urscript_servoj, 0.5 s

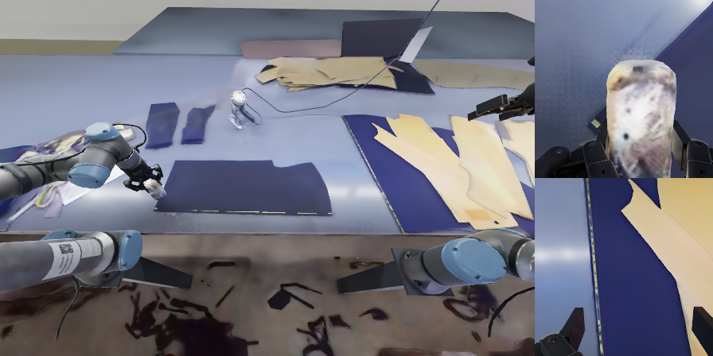R joints -73 -53 -112 -77 81 14, 368 -671 428, 47 -2 -88, -1 -100 1, 87. L joints -85 -71 -143 -57 90 -40, 295 490 99, 0 0 -100, 69 -72 0, 51. Camera -112 -14 770, 57 1 -82, 2 -100 1
servoj([-1.2800, -0.9318, -1.9589, -1.3500, 1.4212, 0.2473]) # right
rq_move(1) # right
servoj([-1.4882, -1.2321, -2.4945, -0.9865, 1.5751, -0.6994]) # left
rq_move(106) # left

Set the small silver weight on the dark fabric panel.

servoj([-1.9136, -1.5331, -2.2643, -0.9138, 1.5761, -1.1253]) # left
rq_move(224) # left
